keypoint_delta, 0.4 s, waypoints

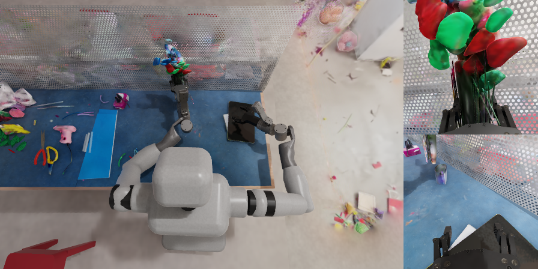R 209 1060 522, -71 37 60, 65 0 76, 71. L -109 925 651, -16 -23 96, 98 7 19, 49. Camera 1192, 1 94 35, 100 -1 0

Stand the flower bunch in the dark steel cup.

R500500500497500497502500503 L506503509443489488524498499
